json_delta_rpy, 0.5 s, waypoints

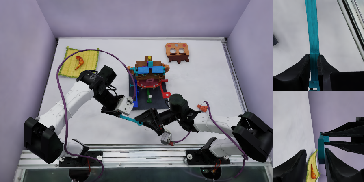R 128 30 160, -34 93 -16, 9 20 98, 24. L 156 116 169, -29 -58 -76, -90 44 1, 11. Camera -164 54 954, 49 -2 -87, -2 -100 1

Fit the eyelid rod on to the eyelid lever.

{"right": {"position": {"x": 0.6, "y": 19.8, "z": 3.6}, "rotation": {"roll": 0.9, "pitch": -1.0, "yaw": -1.0}, "grip": 0.29}, "left": {"position": {"x": 0.6, "y": -1.0, "z": -0.5}, "rotation": {"roll": 0.0, "pitch": -0.1, "yaw": 0.0}, "grip": 0.00}}
